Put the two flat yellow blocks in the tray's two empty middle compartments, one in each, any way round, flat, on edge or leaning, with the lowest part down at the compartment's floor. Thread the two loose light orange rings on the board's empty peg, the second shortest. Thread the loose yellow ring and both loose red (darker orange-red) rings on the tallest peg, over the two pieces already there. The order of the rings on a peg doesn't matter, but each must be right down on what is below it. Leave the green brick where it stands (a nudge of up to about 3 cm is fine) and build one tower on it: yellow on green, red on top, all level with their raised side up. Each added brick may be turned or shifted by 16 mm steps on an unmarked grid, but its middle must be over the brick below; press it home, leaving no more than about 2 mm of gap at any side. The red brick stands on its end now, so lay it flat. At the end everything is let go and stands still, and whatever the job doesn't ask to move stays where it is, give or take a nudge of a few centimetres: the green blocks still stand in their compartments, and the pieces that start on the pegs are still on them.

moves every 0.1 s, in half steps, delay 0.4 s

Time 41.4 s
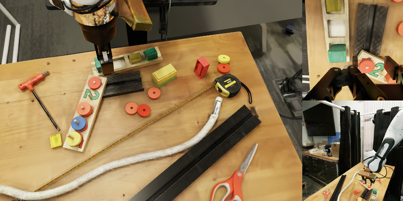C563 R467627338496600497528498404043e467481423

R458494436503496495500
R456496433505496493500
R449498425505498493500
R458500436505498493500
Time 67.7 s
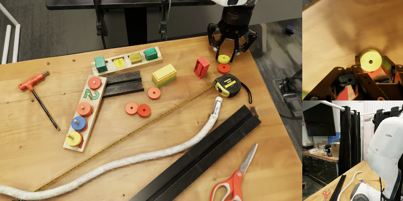C563 R553648360496594465594492467035e518495426

R500500500
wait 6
R498484501
R498466501
R492428497502500499490
R484390493504500499490
R452364483506500500490
R421350478508498503490
R401370477510498505490
R395396482510496505490
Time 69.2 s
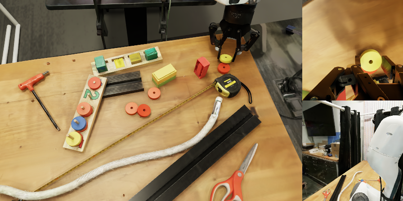C563 R554645359497594465594490467035e516493426

R399422489510496505490
R424450504510496505490
R428462501510496505490
R427468494510498505490
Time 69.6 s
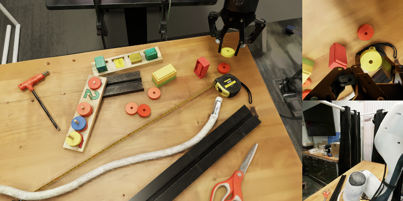C563 R545625350499594467593489466035e500482429

R415466483511498507490
R428470490510498505490
R427472489510496505490
R424476488510496505490
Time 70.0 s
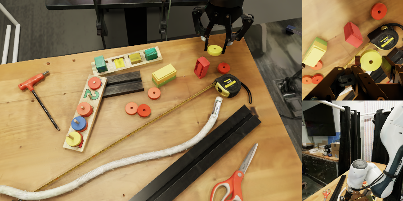C563 R535620345500595468593489466035e492478431

R416476482511496504490
R431480490510496502490
R430482486510496502490
R432484482510496502490
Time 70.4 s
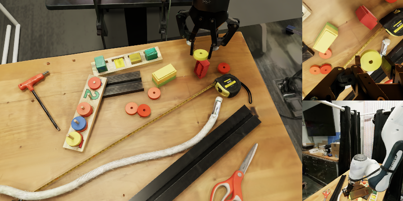C563 R526617340499595470593490466035e488477431

R425484474511496504490
R439486481510496502490
R439490478510496502490
R437496475511496501490
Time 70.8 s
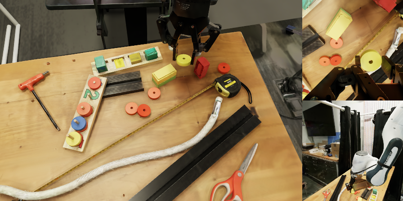C563 R515616335500596472593490465035e484477430

R430500468513494500490
R445504476513494500490
R444508471513494500490
R444512469512496498490
